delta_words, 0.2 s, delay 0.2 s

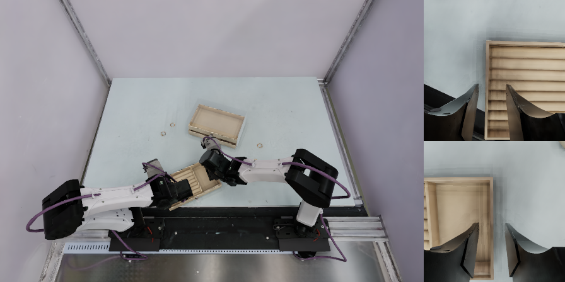R -3 916 410, -29 74 61, 90 0 43, 33. L -198 911 316, -27 75 60, 89 -4 45, 34. Camera 952, -1 86 51, 100 1 0

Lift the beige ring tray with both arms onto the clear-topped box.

R down 2 tipaway 0 open 1 L left 2 down 1 tipaway 0 open 1
